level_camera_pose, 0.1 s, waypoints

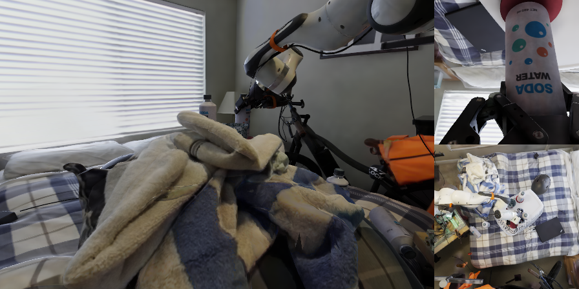R 112 105 1051, -47 67 58, -77 2 -64, 66. Camera 479, 0 24 97, 100 -1 0
R528526513453567558423502436066

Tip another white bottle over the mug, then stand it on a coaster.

R529526510453568557424503435025
